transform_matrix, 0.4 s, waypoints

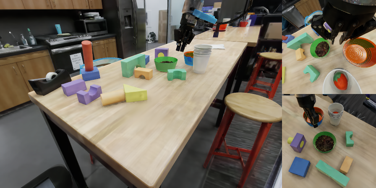R 592 -253 88, 6 26 -96, -16 -95 -27, 29. Camera 151 420 262, 66 -57 -49, -67 -74 -4
matrix: 0.985 -0.163 0.055 0.592 -0.172 -0.949 0.265 -0.253 0.010 -0.270 -0.963 0.088; gripper: 0.029

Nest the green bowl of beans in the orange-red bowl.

matrix: 0.983 -0.177 0.043 0.598 -0.183 -0.952 0.244 -0.211 -0.002 -0.248 -0.969 0.076; gripper: 0.028
